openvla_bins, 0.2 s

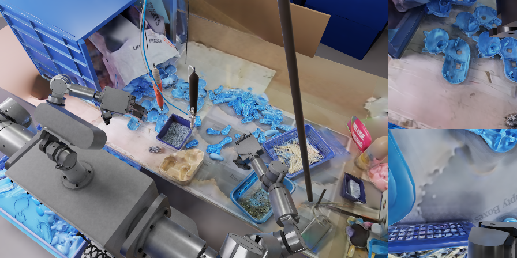R 263 132 1312, 32 56 76, -20 83 -52, 90, tips -59 -43 148, -87 -146 147, -62 -165 144, -6 -90 64. L -322 -56 1240, -33 42 85, 88 -20 44, 122, tips -61 49 146, -90 185 128, -70 213 122, -11 105 32. Camera 1211, -1 -58 -82

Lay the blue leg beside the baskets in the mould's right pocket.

129 130 132 128 128 128 190 128 128 128 128 128 128 128 128 128 128 128 128 131 128 128 123 124 123 244 128 128 128 128 128 128 128 128 128 128 128 128
